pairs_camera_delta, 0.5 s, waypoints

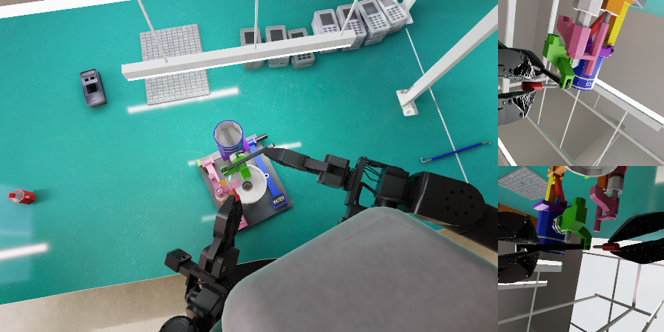R 41 -29 604, -94 -30 18, -15 -13 -98, 9. L -33 72 603, 23 -96 -14, -43 2 -90, 11. Camera 861, 0 -27 -96

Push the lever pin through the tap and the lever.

R: position x=+0 y=+0 z=+0 grip=-9 | L: position x=+4 y=-3 z=-1 rotation rx=+0.4 ry=+0.8 rz=+0.7 grip=-11
